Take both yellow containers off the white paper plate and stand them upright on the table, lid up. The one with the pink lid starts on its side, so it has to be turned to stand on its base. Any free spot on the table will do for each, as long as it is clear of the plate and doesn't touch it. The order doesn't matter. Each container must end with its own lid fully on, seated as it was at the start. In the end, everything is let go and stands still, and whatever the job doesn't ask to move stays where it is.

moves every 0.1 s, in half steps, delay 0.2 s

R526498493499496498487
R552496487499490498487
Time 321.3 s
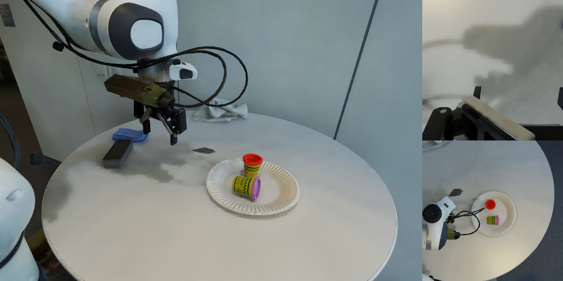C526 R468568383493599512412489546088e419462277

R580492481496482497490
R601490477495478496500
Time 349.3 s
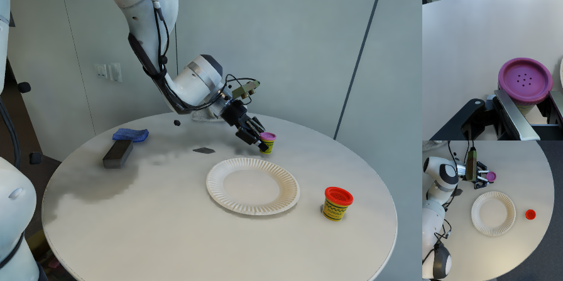C526 R548578399571558460452498412038e447475340

R500502504
hold
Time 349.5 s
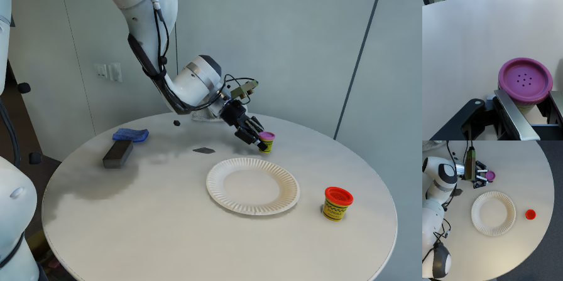C526 R547578400572557461453499412038e447475341

hold
R501498497
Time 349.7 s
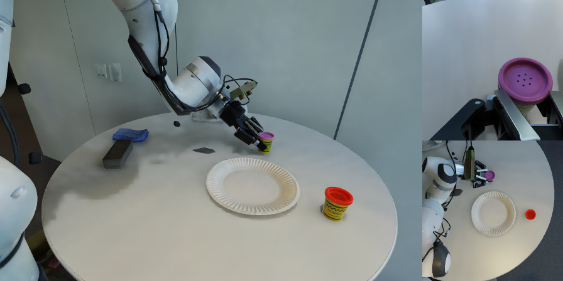C526 R547579401572557461453499412038e447476341

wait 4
R499506498
R499512498
R499518498
R499520498
R500520500
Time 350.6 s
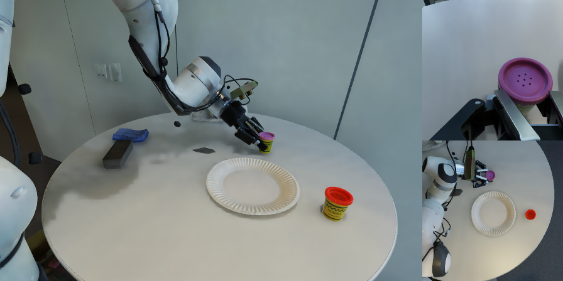C526 R548579400572557461453499412038e447476341

R500520500
R501516502
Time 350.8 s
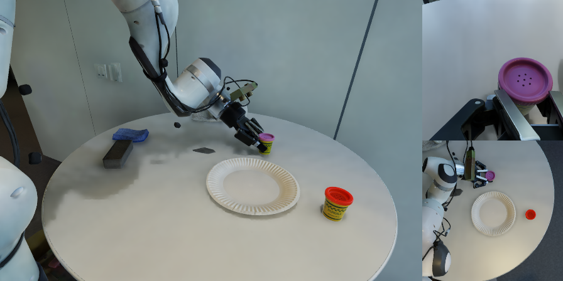C526 R547580400572557460453499412038e447476342

R501512502
R502508504
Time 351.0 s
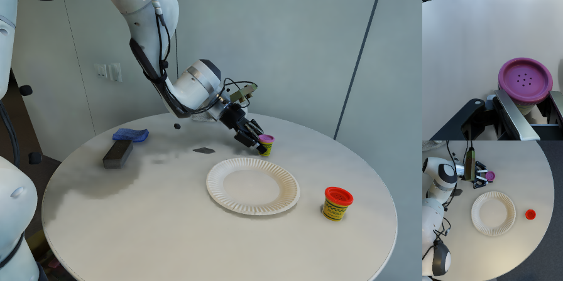C526 R547581400572556460452499412038e447477342

R502506504
R500506504
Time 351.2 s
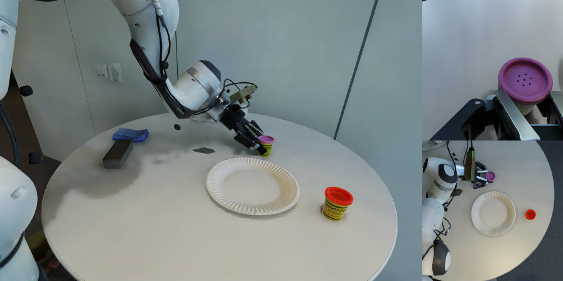C526 R547581400572556460452498412038e447477342

R500506504
R500506504
R500506504
R500506504
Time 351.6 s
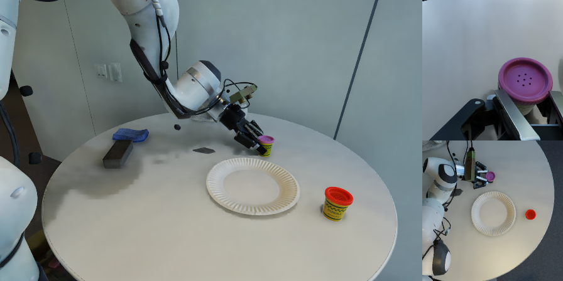C526 R547582400572556460452499412038e447477342

R501504502
R500504500
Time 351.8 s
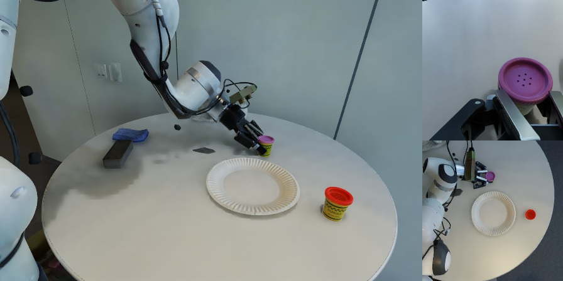C526 R547582400572556460452499412038e447477342

R500504500
R499504498
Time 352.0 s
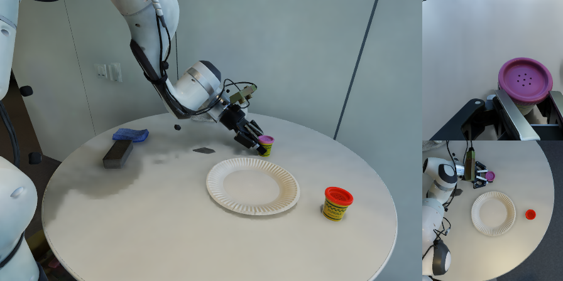C526 R547582400573556461453499412038e447477342

R499504498
R499504498
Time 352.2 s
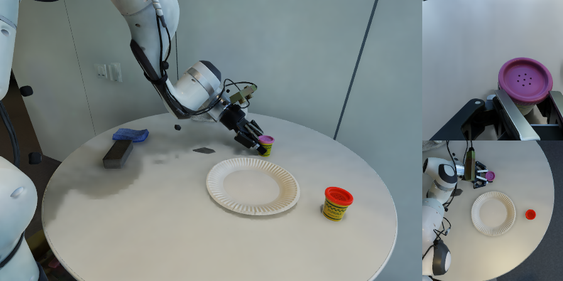C526 R548582401573557461453499412038e447477342

R499504498
R499504498
R499504498
R499504498500500500537
R499504498500500500537
R499504498500500500537
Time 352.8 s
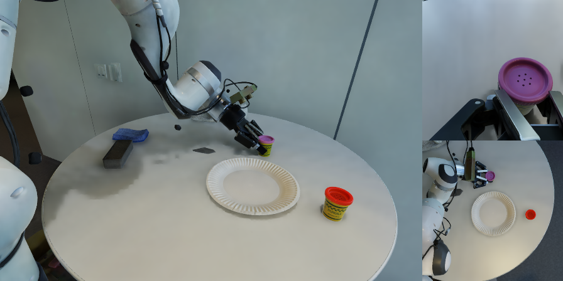C526 R548582401573557461453499412038e448477342

R499500498500500500529
R499494498500500500520
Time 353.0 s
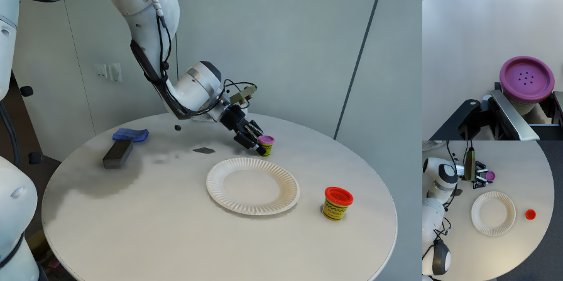C526 R548583401572557461453499412050e448477343

R499492498500500500512
R499492498
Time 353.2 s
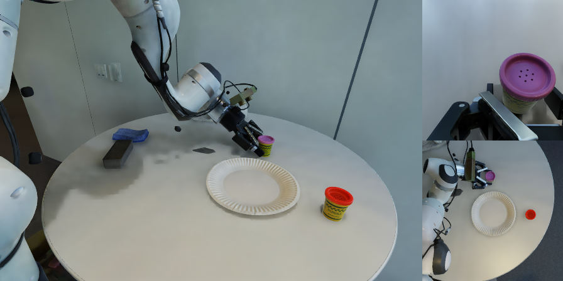C526 R547583401572557461453499412067e448477343

R499492498
R499492498
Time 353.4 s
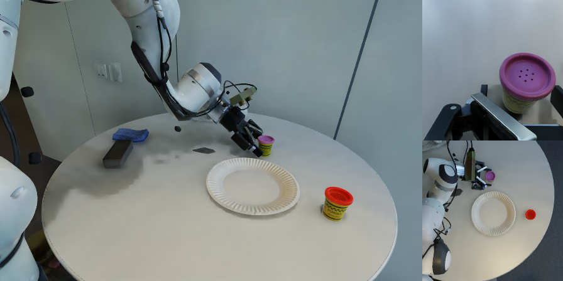C526 R547583401572557461453499412075e448477343

R499492498
R499492498
R499494498
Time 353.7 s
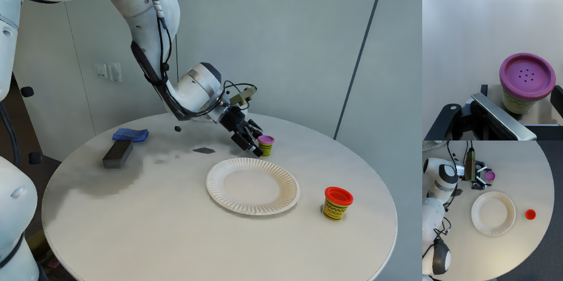C526 R547583401572557461453499412075e448477343

R499496498
R498498496
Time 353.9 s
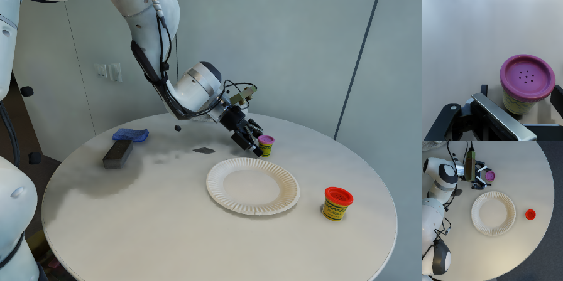C526 R548583401572557461453500412075e448477343

R486488503
R472478510
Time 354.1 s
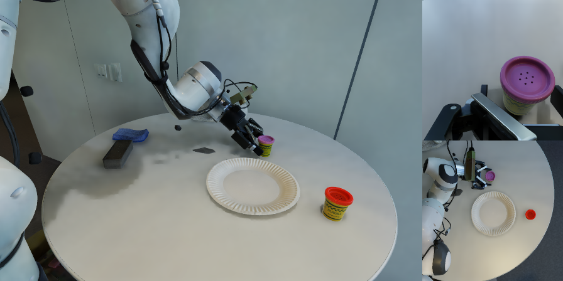C526 R548582401573557461453500412075e448477342

R452456520
R435436527
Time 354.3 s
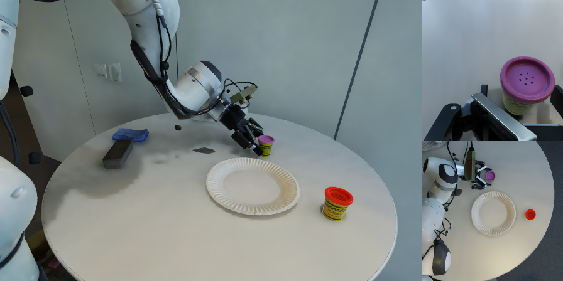C526 R548582401573557462453500412075e447477342

R431418527
R431410524
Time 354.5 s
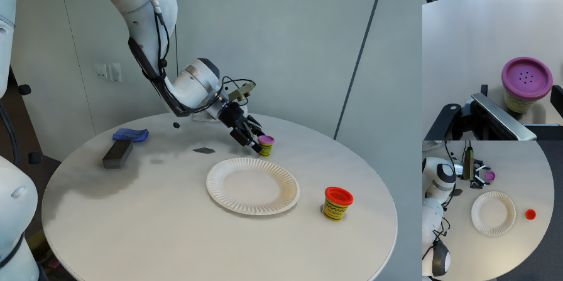C526 R546579403573556462453501411075e446476341

R450434512497502504500
R468462503496502505500
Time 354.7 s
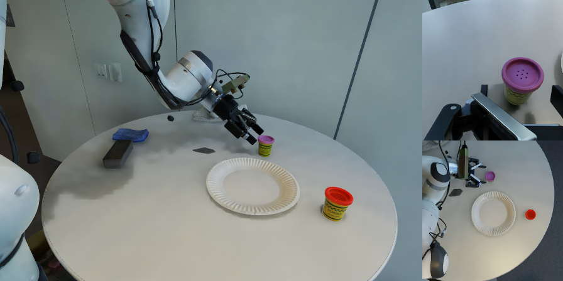C526 R540571406574556463454502411075e443473339

R483490498496502505500
R487506493495504507500
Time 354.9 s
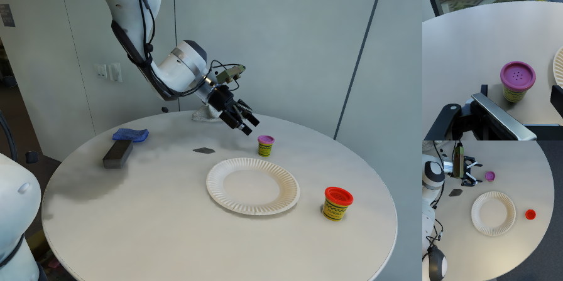C526 R538567407574556463454502411075e442472338

R488510495495504507500
R489510497497502506500
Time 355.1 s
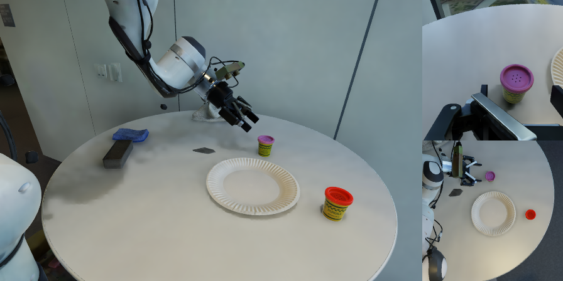C526 R538565407574556463454503411075e442471337

R491506500
R495504503
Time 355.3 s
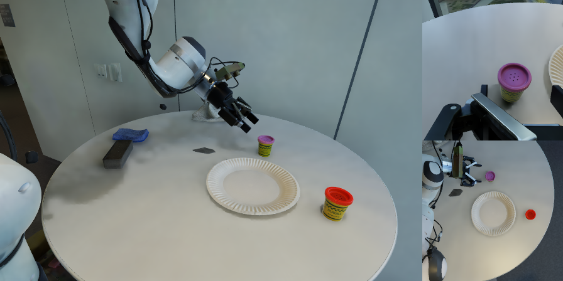C526 R537566406573556462453501412075e442471337

R495502503
R497502504
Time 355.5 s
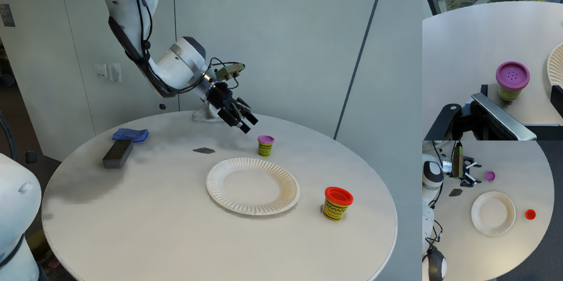C526 R537566406573557462453500412075e442471337

hold
hold
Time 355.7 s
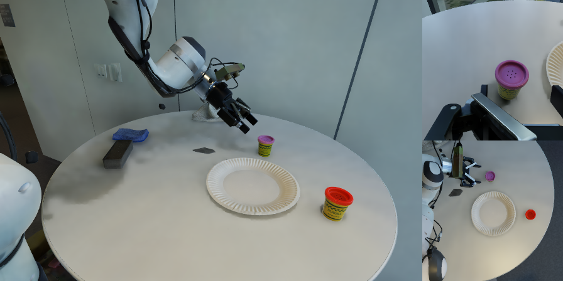C526 R536566406572557461453500412075e442471337

hold
hold
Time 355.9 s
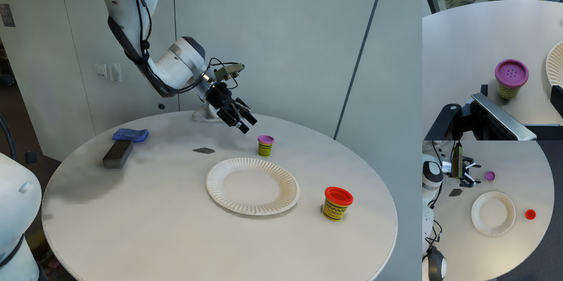C526 R536566406572557461453500412075e441471337

hold
hold
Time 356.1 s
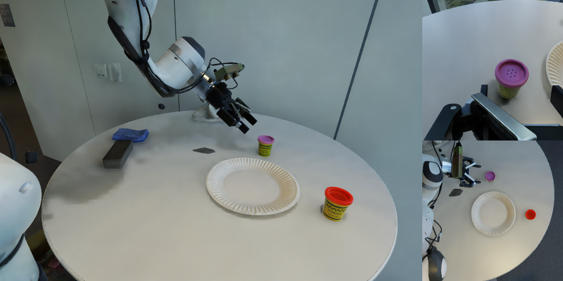C526 R536566406572557461453500412075e441471337

hold
hold
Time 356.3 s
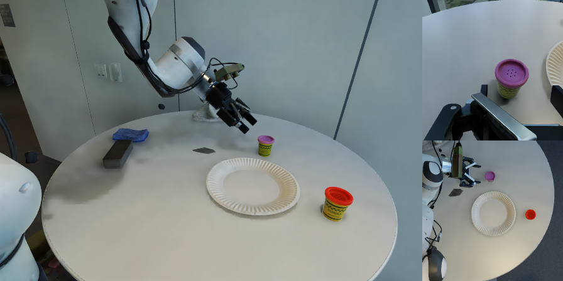C526 R536567406572557461453500412075e441472337

hold
hold
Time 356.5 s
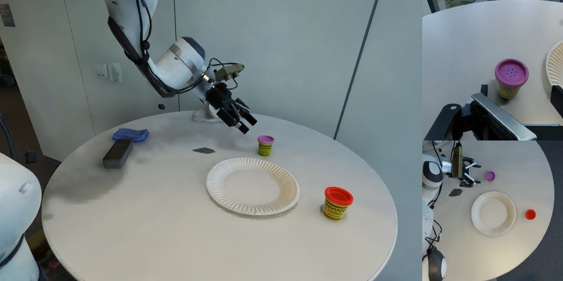C526 R536567406572557461453499412075e441472337

hold
hold
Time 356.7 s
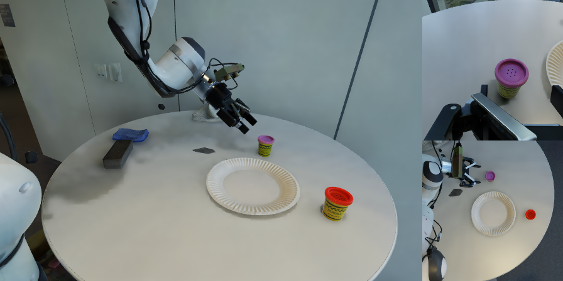C526 R536567406572557461453499412075e441472337

hold
hold
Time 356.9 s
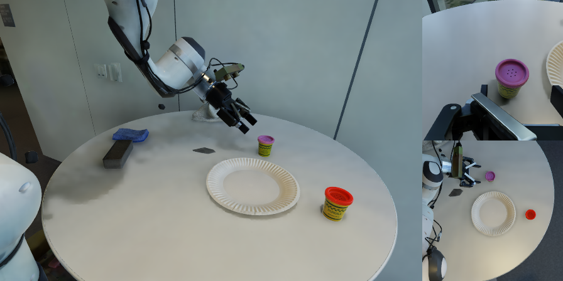C526 R536567406572557461453500412075e441472337

done
